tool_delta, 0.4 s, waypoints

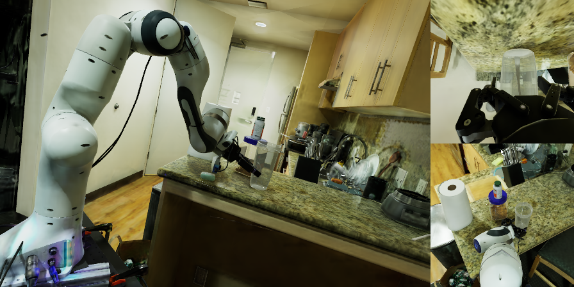R 244 279 1013, 91 41 0, -1 3 100, 88. Camera 345, 4 19 98, 97 -22 0

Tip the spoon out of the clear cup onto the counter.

R502508527499501502499
